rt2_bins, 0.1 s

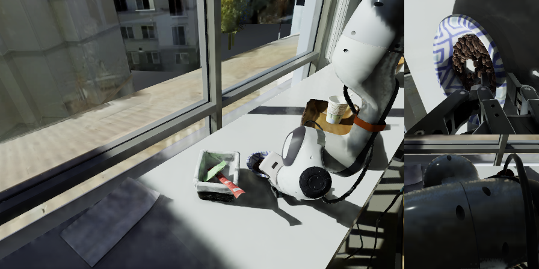R 501 -72 26, 46 -59 -67, -41 52 -75, 26. Camera 320 559 641, 50 -66 -56, -82 -57 -5

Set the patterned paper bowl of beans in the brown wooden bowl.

0 128 127 128 128 128 128 180
